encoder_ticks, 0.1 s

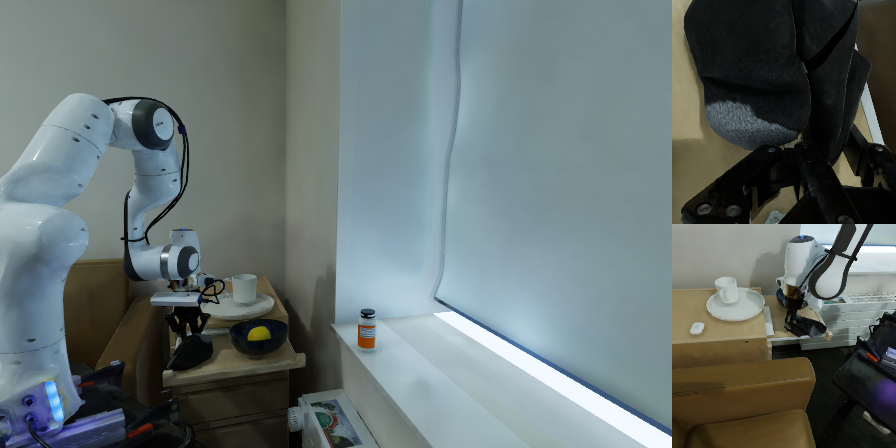R joints 18 35 5 -132 -16 167 5, 452 226 28, 1 1 -100, -52 86 0, 25. Camera -217 -859 547, 78 61 -13, 61 -79 -1
2256,2447,2105,548,1866,3949,2108,25

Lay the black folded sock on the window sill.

2257,2458,2103,558,1863,3944,2109,0
